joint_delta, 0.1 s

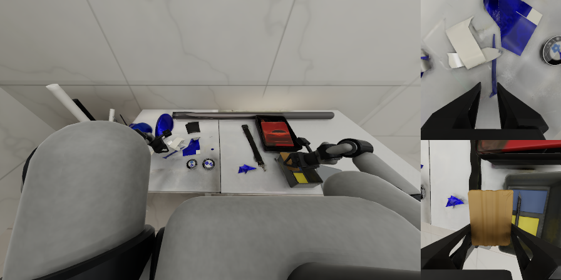R joints 26 64 35 -125 79 74 0, 396 -356 124, 34 26 -91, 8 -97 -24, 72. L joints -23 49 -25 -75 6 23 -53, 551 350 55, 27 -33 -90, -78 -63 0, 31. Torso joints 626. Base. Camera 64 60 648, 69 0 -72, 0 -100 0

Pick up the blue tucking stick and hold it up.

R502528498513509495523489 L500500500500499500500501 B500500500
